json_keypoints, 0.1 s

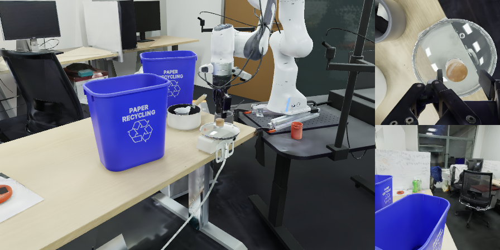R 433 214 143, -2 0 -100, 0 100 0, 58. Camera 894 1288 593, -26 -88 -40, -96 29 -1
{"arm": {"points": [436.0, 214.1, 263.4, 433.1, 175.1, 143.5, 433.1, 252.6, 143.4]}}

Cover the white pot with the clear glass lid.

{"arm": {"points": [440.9, 211.0, 235.8, 437.4, 174.0, 115.3, 436.8, 251.6, 116.4]}}
